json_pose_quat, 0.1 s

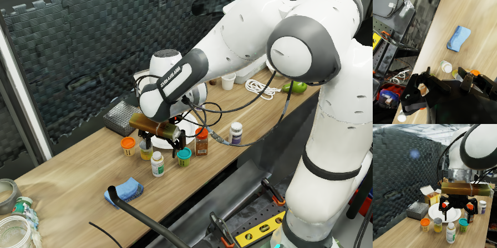R 443 165 124, -9 15 -98, 85 53 1, 82. Camera -209 529 995, 58 -41 -71, -58 -82 0
{"arm": {"position": [0.443, 0.165, 0.124], "rotation": [0.077, -0.481, -0.872, -0.045], "gripper": 0.082}}

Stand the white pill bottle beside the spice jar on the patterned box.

{"arm": {"position": [0.441, 0.120, 0.127], "rotation": [0.067, -0.418, -0.906, -0.029]}}
